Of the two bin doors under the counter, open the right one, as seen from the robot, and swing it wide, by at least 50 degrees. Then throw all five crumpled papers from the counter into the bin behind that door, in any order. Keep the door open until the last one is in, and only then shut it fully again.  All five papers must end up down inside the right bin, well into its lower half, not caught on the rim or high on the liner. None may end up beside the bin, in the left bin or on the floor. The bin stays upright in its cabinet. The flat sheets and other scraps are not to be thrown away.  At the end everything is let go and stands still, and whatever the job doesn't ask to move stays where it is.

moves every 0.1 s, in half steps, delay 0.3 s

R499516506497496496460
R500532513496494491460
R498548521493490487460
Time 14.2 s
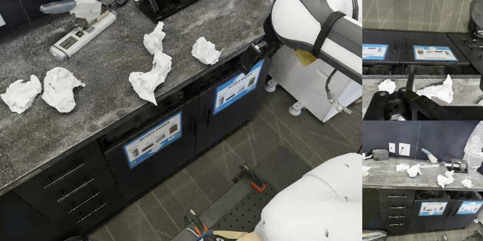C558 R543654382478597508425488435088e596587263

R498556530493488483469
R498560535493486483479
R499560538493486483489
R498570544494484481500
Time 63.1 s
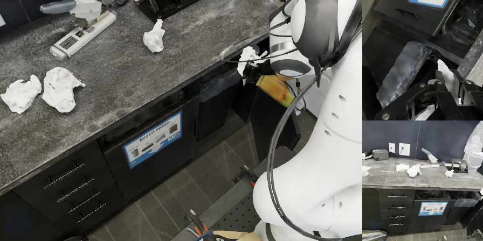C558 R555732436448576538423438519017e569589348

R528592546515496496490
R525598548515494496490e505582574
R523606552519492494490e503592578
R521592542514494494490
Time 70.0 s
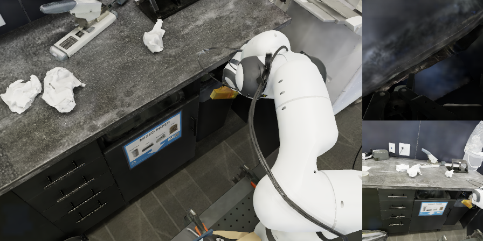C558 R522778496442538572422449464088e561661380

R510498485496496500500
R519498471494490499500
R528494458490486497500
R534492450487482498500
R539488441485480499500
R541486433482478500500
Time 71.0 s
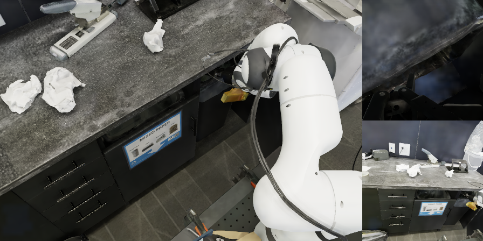C558 R530778486436545562424450458088e564651381

R528466427478480495500
R526460421477480493500
R530456414474478489500
R524462434478482491500
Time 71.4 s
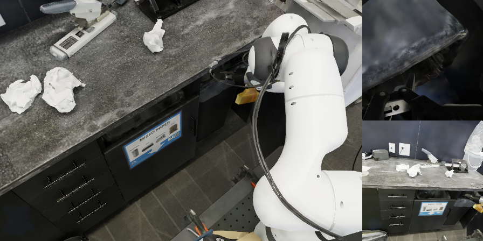C558 R537774476431552551427449454088e566642380

R520438429471484486500
R516416420466486478500
R500388420462490469500
R489362425459496461500
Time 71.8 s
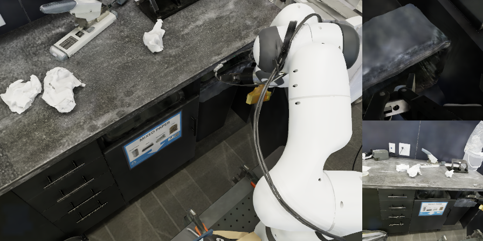C558 R542769466430560539429448453088e566630377

R466354438463502454500
R449354445467504450500
R429368459478504446500
R416384471488504444500
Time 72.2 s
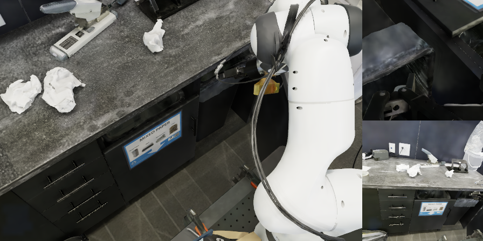C558 R542752457438575524424450459088e559614369

R414412488498502450500
R419434501506502454500
R427450512510502458500
R457470519509502469500
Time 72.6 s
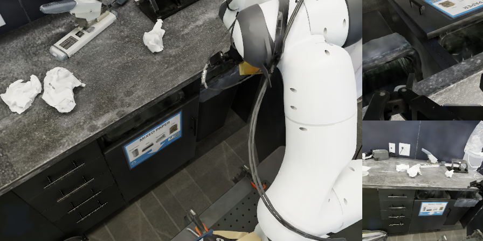C558 R528733451457589516414466462088e547599356

R453472526512504472500
R446470531515506474500
R431464535518508473500
R437468531517506479500
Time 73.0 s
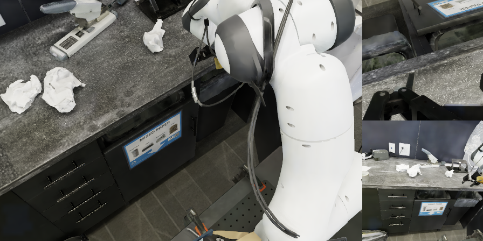C558 R517728449471594517410480461088e538594348

R426470532519508480500
R427470535521510481500
R418468539523512480500
R431476539522510484500
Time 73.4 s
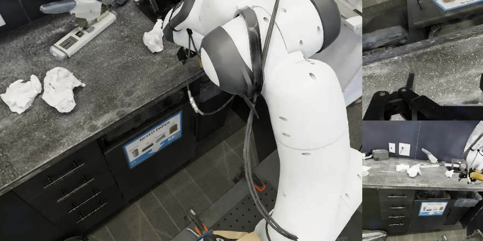C558 R508724450480595523408490463088e532594343

R421478541523512485500
R418478546525512486500
R414476551525514486500
R417478550524510488500
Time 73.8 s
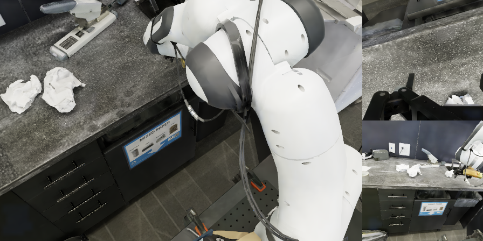C558 R499720450487595529405497468088e525595338

R422480548523510489500
R432484546522508491500
R441484546522508491500
R446484545520506492500
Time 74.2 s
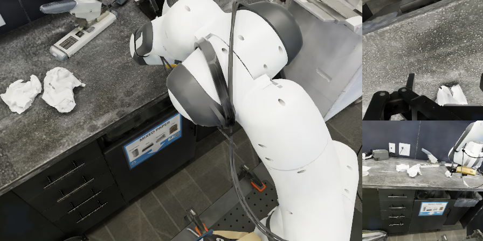C558 R489718451493593535404502474088e517598334

R450484542520504492500
R451486540517502493500
R452486538517502493500
R452486536516502495500
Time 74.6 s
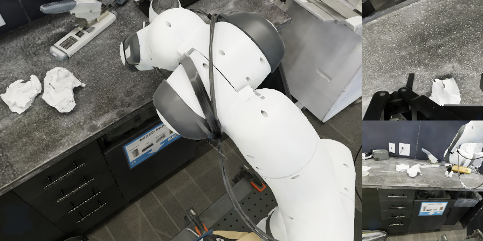C558 R485717452496592539403505478088e512601331

R452486534516502495500e470530496
R455488531514500494500
R461488532513500496500
R467488530513498496500
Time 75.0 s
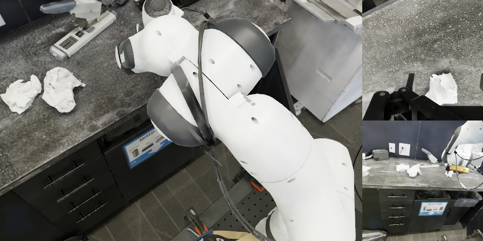C558 R482716453498591542402507480088e510602330

R469490531513498497500
R469490529513498497500
R468490528513498497500
R472494524511498496500
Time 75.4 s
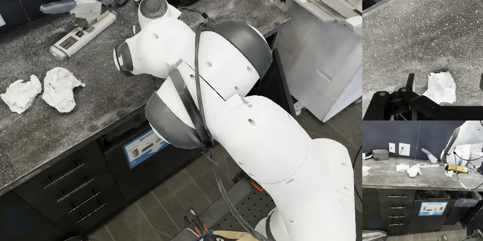C558 R481716454498591542402507481088e509603329

R480498517506498496500
R490500511
R497500505
R504498502
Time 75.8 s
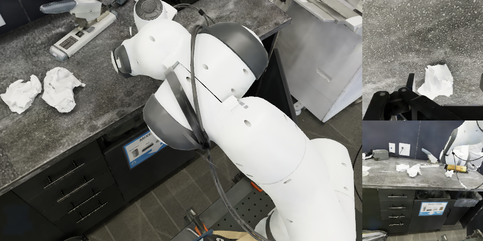C558 R477715457499588547402509481088e508605329

R505496498
R504496497
R503498495
R501498494
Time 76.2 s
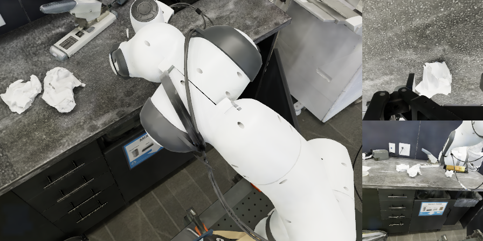C558 R477715458500588548402510481088e506606330

R499500493
R499498493
R499498493
R499498493
R501500494
R501500494
R503500495
R501500494
R500500496
R500502496
hold
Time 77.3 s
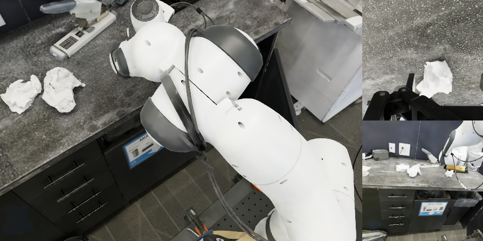C558 R477715458500588548402510481088e507606330

hold
hold
hold
hold
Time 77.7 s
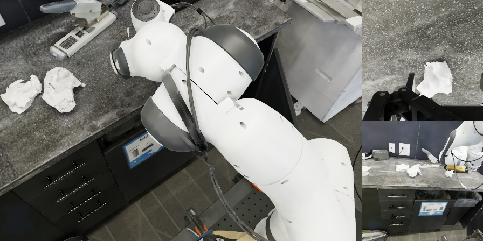C558 R477715457500588547402510481088e507606329

R496516516
R497530532
R496552552500498500500
R498568575
R499570578
R497574577
